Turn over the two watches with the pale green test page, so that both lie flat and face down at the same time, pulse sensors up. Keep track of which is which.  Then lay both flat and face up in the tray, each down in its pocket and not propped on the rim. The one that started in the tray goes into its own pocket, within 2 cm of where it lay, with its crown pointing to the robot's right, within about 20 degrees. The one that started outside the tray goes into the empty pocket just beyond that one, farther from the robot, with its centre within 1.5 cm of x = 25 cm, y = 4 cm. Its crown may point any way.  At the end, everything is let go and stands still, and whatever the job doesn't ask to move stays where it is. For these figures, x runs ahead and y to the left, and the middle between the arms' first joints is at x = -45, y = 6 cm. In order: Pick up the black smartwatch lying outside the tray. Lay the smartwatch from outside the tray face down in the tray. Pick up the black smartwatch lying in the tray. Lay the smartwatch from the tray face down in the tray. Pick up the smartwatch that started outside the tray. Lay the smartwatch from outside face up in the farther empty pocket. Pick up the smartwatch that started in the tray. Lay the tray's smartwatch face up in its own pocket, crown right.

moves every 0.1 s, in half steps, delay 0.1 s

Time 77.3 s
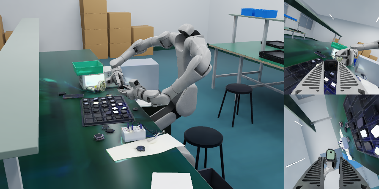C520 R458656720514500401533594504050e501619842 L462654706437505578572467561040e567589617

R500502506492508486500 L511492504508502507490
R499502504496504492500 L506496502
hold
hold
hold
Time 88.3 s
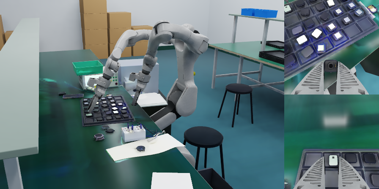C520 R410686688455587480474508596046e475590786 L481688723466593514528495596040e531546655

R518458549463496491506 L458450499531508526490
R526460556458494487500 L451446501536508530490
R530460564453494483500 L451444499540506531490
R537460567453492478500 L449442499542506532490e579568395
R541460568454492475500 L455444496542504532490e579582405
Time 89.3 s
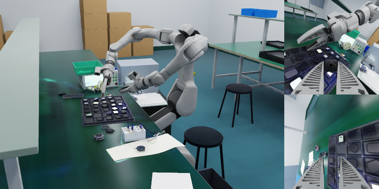C520 R432666713493555417485582556050e491595841 L461663721434536566555464575040e557572622

R556470552463498461500 L487474483531502531490e506594489
R557472548464500459500 L492482480530502528490
R558474545464502457500 L500486483528504527490
R559474543464502457500 L502486484526504527490
R552478538469502463500 L505490487523504523490
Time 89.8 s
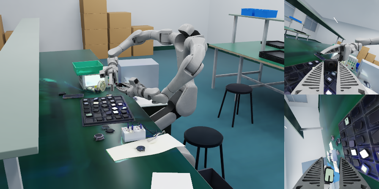C520 R446656723508524403517595525050e497601845 L458654717431500573568464564040e556592622

R546484532476502468500 L505494491520502520490
R534492523485502477500 L506498496514502514490
R522496516490502486500 L507502498507502509490
R510496508495502492500 L503500499504500506490
R505502504 Le506512500
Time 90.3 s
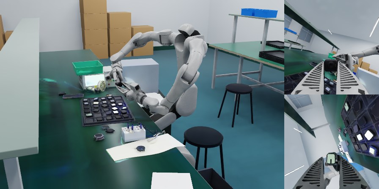C520 R453653728509508401534593511050e500605847 L458652715434484573573466559040e552603625

Le508506496
L506504502
L506502502
hold
hold
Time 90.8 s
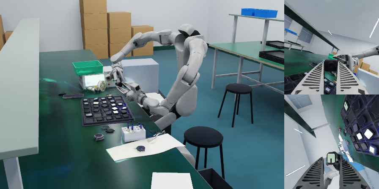C520 R453653728509508401534593511050e500605847 L459652715433484573573466559040e553605625

hold
hold
R501500492
R504502482
R509500465
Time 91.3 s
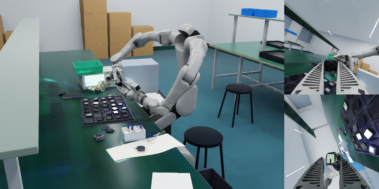C520 R454654727509509401535593511050e500605847 L459652715433483573573466559040e553605625

R511500451
R512498449
R511496453
R507496469
R505496481
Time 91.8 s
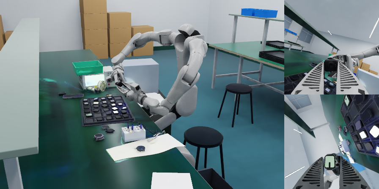C520 R456654718509508401535593511050e498605846 L459652715433483573573466559040e553605625

R502496490
R500496494
R499496496
R499496496
hold
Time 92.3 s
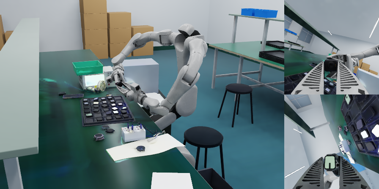C520 R456654717509508401535593511050e498605845 L459652715433483573573466559040e553605625

hold
hold
hold
R500500500503498499472
R500500500503498499472
R501502503502500501486
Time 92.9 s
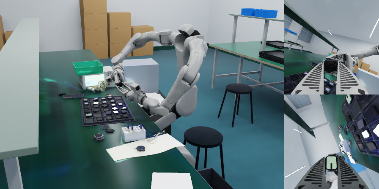C520 R456654716510509401535593512036e498605845 L459652715433484573573466559040e553605625

R501504503500500500488
R501504503500500500488
R501502503500500500488
hold
hold
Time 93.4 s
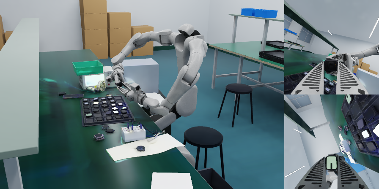C520 R456653716509509401535593511036e498605845 L459652715434484573573466559040e553605625

L498500499500500500514
L498500499500500500513
L499500497500500500510
L499500497
hold
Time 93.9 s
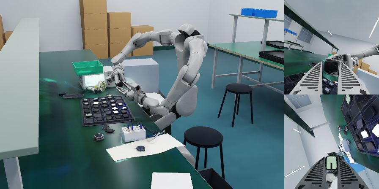C520 R456654717509509401535593512036e498605845 L459652715434483573573466559050e553605625

hold
R497500503 L501500496
R495500509 L505500491
R488498515503498503490 L512502483
R483498517505498504490 L518504479
R472498511512496513490 L521504478
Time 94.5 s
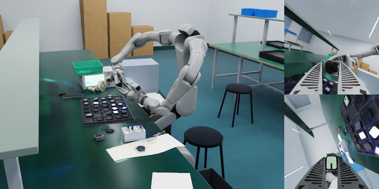C520 R454655719510511401534593514036e497604845 L461652712434483573573466559050e555604624

R467502503520494520490 L522502476
R460500488530492530490 L518504481
R454502475536494536490 L514504484
R453498466535494538490 L513506488
R455502465537496539490 L513508488
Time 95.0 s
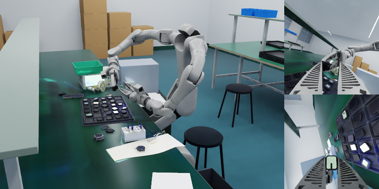C520 R446660717509541409509590542035e494597843 L464652708434483573574466559050e558604622

R461510462539498540490 L515508488
R462512458537498539490 L515510488
R466520460537500539490 L513508488
R466524458539502538490 L513508488e522504493
R469528457540502536490 L513510488e522504493
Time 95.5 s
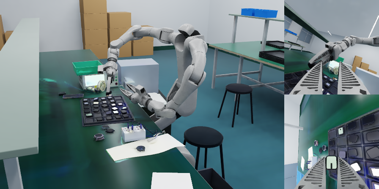C520 R436667709489571430482568571035e488589836 L467652705434483573574467559050e561604621

R471532456542502537490 L518516492
R477538453543504535490e448494409 L517512494
R480540450543506535490e447502387 L514510490
R488554451542506530490 L514510490
R491554450541506528490 L514510490
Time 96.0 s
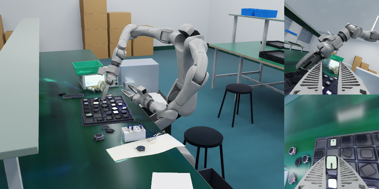C520 R428677700462585463472528592035e477586814 L470654703434483573574466559050e564604620

R489548455538506524490 L512510491
R494544459533506521490e495492356 L511508493
R496530469521504512490e502482394 L508506495
R497508473514500509490 L508506496
R494500487506500506490 L504506499
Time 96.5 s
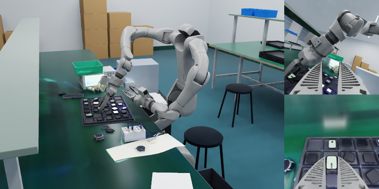C520 R425686692448584486475501597035e474585787 L471655701434483573574466559050e565604620

L504506499
Re501490496 L504504501
Re501490496 L504504501
R499494497
hold
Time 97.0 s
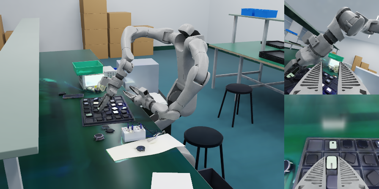C520 R425687692447584487475499597035e474584783 L472655701434483573573466559050e565605620

hold
hold
R496506499
R492512497
R487524500
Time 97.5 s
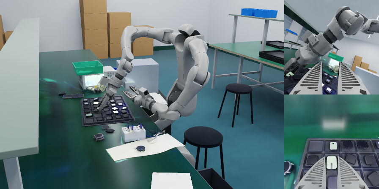C520 R424686691446583487476500597035e474584782 L472655701434483573573466559050e566605620

R487534500e504496482
R485540501e503496480
R481528493
R489522496
R501526503
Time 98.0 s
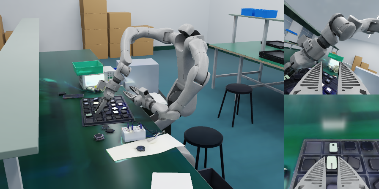C520 R420694690446583487476500597035e475585779 L472655701434483573573466559050e566605620

R503518503
R501512503
R500506500
R499506502
R499504502
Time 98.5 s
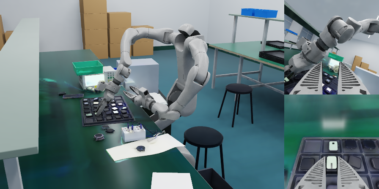C520 R421696690447584487476500597035e475587779 L472655701434483573573466559050e566605620

R499504502e501492498
hold
hold
hold
hold
R500500500499500497514
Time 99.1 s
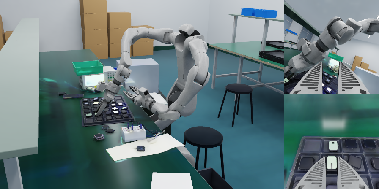C520 R421696691447584487475499597035e475586778 L472655701434483573573466559050e566605620

R500500500499500497510
R501500503500500500508
hold
hold
hold
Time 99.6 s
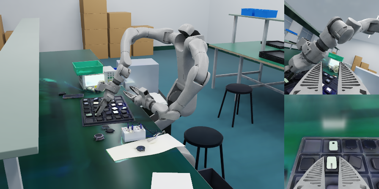C520 R421696690447584486475500597043e475586779 L472655701434483573573466559050e566605620

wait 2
R500492500
R500484500
R502464501
R504448499
R513432500
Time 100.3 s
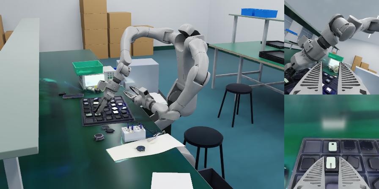C520 R421690691447584487475499597043e475582780 L472655701434483573573466559050e566605620

R520422503
R528424504498500499527
R530430505498500499527
R524450504500500500516
R515464501
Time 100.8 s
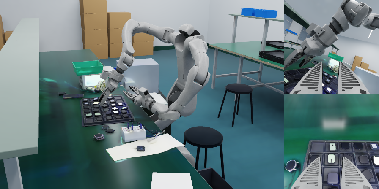C520 R428675693448584487475499597069e475572784 L472655701434483573573466559050e566605620

R506482500
R503492499
R501496498
hold
hold
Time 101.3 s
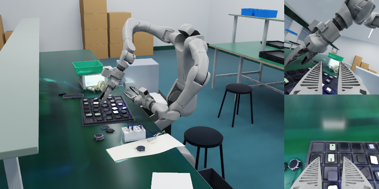C520 R428673693447584487474499597069e475570784 L472655701434483573573466559050e566605620

hold
hold
hold
hold
hold
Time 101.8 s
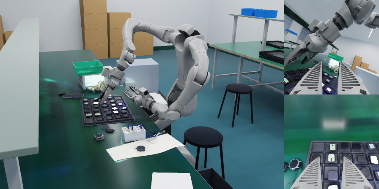C520 R429673693448584487475499597069e475570784 L472655701434483573573466559050e566605620

hold
hold
hold
hold
hold
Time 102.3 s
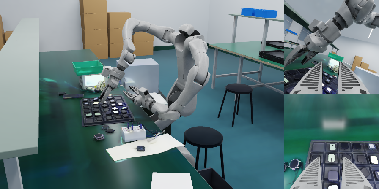C520 R429672693448584487475499597069e475570784 L472655701434483573573466559050e566605620

done
